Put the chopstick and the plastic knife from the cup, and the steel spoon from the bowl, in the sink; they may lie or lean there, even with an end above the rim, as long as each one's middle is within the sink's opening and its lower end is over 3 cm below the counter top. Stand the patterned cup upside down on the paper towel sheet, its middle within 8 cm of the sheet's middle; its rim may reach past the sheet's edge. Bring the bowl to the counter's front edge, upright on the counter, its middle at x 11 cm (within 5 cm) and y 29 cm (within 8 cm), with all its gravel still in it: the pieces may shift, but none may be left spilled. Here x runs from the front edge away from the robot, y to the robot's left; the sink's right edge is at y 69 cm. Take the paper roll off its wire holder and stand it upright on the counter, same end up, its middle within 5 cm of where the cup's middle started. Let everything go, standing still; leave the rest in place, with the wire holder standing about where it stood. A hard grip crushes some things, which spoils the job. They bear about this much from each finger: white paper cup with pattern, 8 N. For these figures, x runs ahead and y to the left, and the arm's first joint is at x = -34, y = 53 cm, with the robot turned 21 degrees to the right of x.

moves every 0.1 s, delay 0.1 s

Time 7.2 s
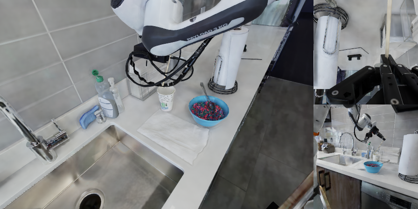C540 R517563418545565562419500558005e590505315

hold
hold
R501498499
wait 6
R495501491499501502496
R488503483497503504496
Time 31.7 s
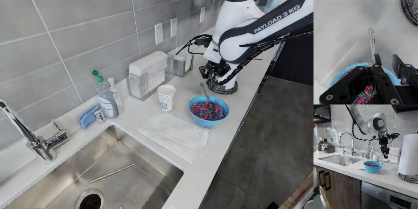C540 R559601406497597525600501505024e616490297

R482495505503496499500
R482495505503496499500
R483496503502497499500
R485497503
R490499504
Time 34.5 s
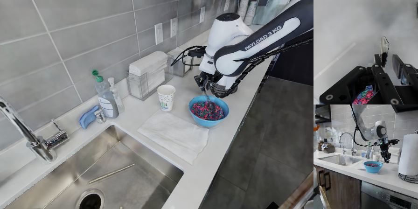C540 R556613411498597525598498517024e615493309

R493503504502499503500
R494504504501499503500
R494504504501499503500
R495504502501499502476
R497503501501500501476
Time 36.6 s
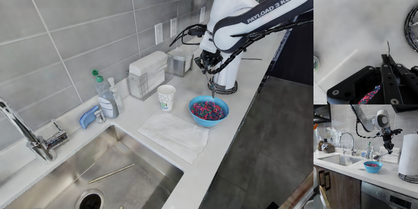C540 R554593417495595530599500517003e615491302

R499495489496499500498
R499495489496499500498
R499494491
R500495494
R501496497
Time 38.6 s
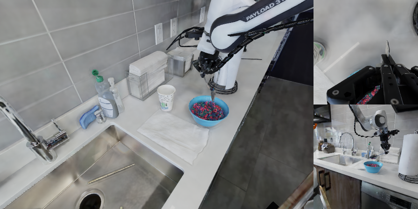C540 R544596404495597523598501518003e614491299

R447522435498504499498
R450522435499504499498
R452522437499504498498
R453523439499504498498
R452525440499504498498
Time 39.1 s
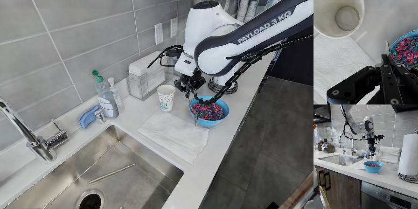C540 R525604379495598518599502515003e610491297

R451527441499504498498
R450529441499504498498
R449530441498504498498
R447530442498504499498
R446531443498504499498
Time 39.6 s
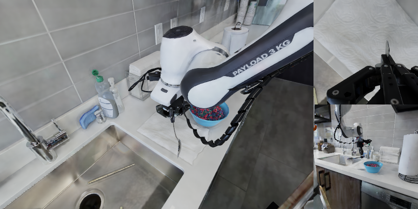C540 R507614353497599513599501512003e603494300

R446533443498505499498
R446538444497505499498
R445541445497504499498
R444547448497504499498
R443552452497504499498
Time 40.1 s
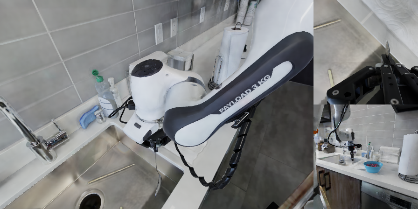C540 R490627327498600507600501508003e591502307

R444561460497505499498
R444569466498505499498
R448576475498504499498
R451581480499504499498
R462576491
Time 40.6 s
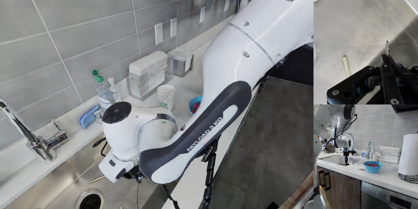C540 R473652310501600499600499504003e573519314

R471570499502502501498
R478555504503501502498
R483541506504501503498
R485524506505501503498
R487513506505500503498
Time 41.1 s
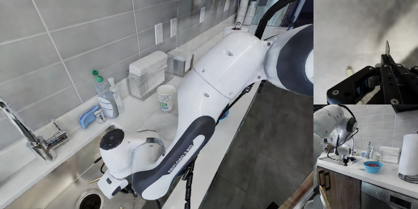C540 R470669310502600497600498502003e564532316

R488506505505500503498
R489504505505500503498
R491505504505500502528
R492506504505500502528
R493506502504500502525
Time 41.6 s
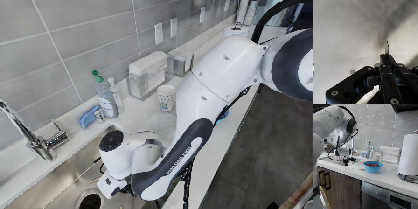C540 R468669310501600499600499502015e563534316

R495505501503500501516
R497504501501500501507
R499502502
R500501502
hold
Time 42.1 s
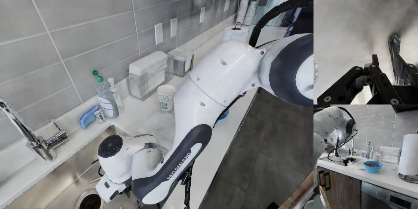C540 R467670311500600502600500502031e562534315

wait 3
R501487500
R501475500
R503453510506502498540
R507433521512504496540
R514423538522508492540
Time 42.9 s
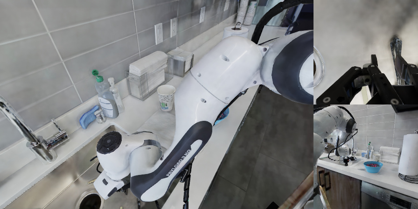C540 R465663314499600505600501500043e563531313

R518419551531511490540
R521422559537513489537
R522427562540515489528
R525433565541516488519
R528438567542517488510
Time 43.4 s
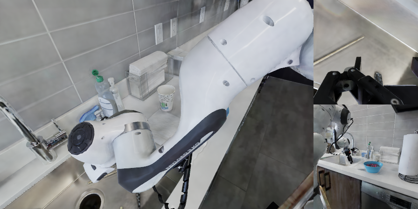C540 R471634339517585550598491481088e564521302

R534447569542517489500
R538454570542517489500
R542463570539516490500
R543469570536515491500
R542475568531514492500
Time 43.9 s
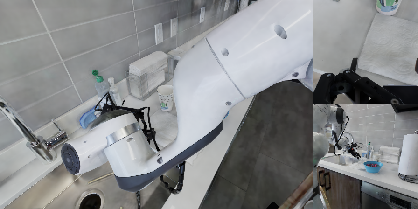C540 R485619364536551578592494461088e561523296

R542477566528513492500
R534484553520510494500
R526490539514507496500
R516493519508504497500
R509493506505503498500
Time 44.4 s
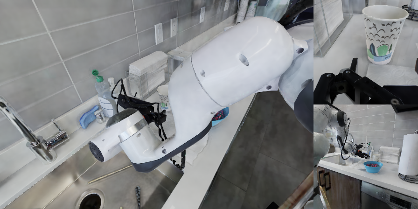C540 R496615385547528584587500452088e559528298

R506493499503503498500
R505494497502503498500
R505494497501503498500
R505495497501503498500
R504497497
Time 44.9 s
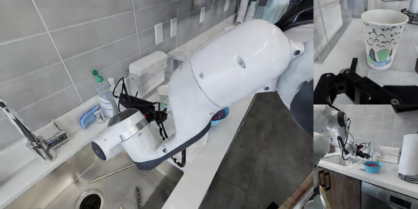C540 R497614385548526584587500450088e558529298

R502499497
R501501498
R501501499
R501502499
R501501499
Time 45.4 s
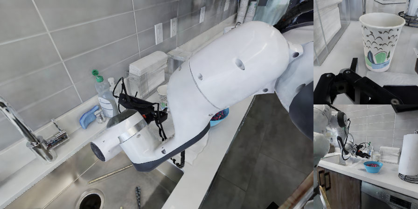C540 R498613385549524584586500450088e558529298

hold
hold
R502501499
hold
hold
hold
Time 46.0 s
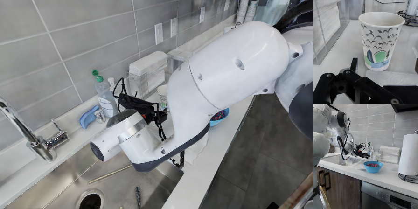C540 R498614385549525583586499449088e558529299

hold
R505502509
R510505517
R517509529
R521513538
R522516543
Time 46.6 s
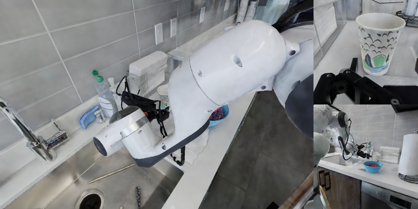C540 R502615390552526581584499446088e559529301

R521515545501496501500
R515512537502495500500
R510509528502495500500
R505507519502495501500
R503505515502494501500
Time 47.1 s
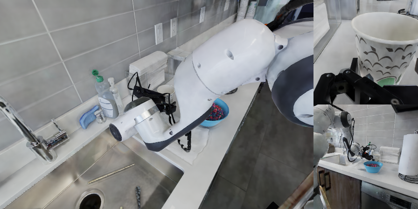C540 R510620403553527580584498445088e560530307

R500503511503494501500
R499502509503495501500
R498502506503495501500
R498502506502495501500
R498502506502495501500
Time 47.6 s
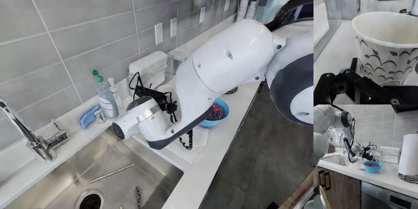C540 R510620404553527581584498446088e561530307

R498501506502495501500
R499501504502496501500
R500499502502497501500
R500498500501499501490
R500496498501499501490
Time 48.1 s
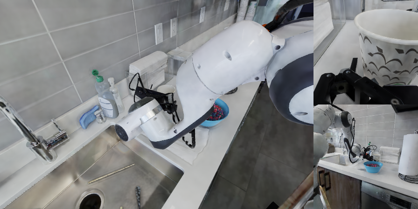C540 R510621406549526583586499449086e561530307

R499496498500500500492
R500496498
R500497499
R501498499
R502477499
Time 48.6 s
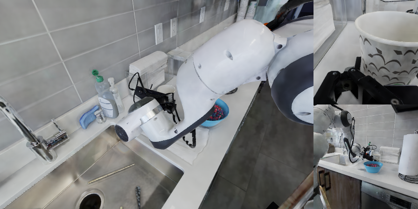C540 R510620405549525584586500450078e562527306

R502456499
R502442499
R503437498
R505455496
R506476495
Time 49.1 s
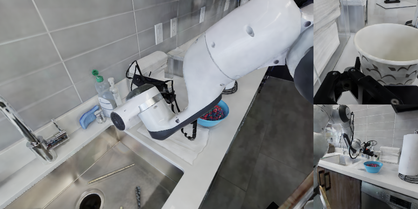C540 R509602407547526584587502450078e566521305

R506493495499501497500
R505502496500502497500
R503503497
hold
R498500500
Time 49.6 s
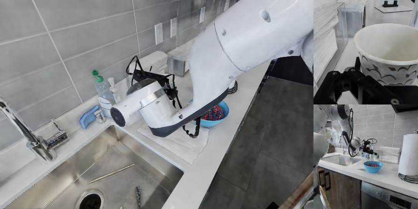C540 R511601405549525584586500450078e567518304

R497501501
R497501501
R497501501
R497502501
R497502501
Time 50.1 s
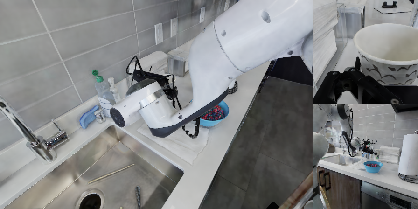C540 R510601405549525584586500450078e567519304

R498502501
hold
hold
hold
hold
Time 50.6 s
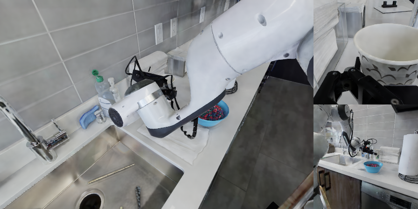C540 R510601405549525583586500449078e567520304

hold
R501500496503501505500
R500500491508503510500
R500499483516506519500
R499499477522508525500
R499500470528510531500
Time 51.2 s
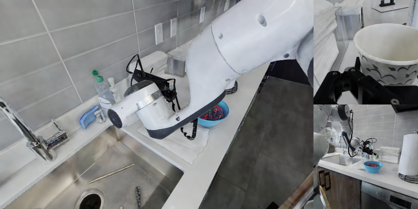C540 R509601402551522583580523445078e565520302

R499501465532511535500
R499501462536512540500
R499501461540513543500
R498500462542513546500
R497500464544513547500
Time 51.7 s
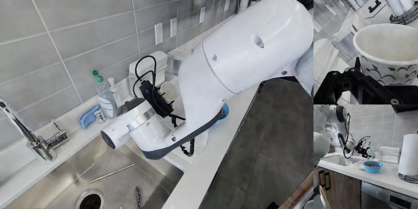C540 R509602388556513582550574455078e561523297

R496500466545512548500
R496501467546512548500
R495502469547511547500
R495503470547510545500
R494504474544507540500
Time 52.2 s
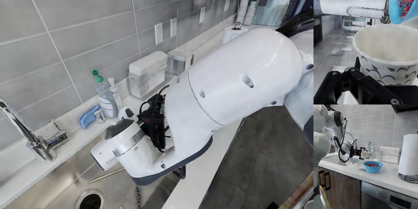C540 R509604372565503576486599508078e555531290

R494504478541505536500
R495505480542504536500
R495506480545504537500
R495508482546504538500
R494510483546503538500
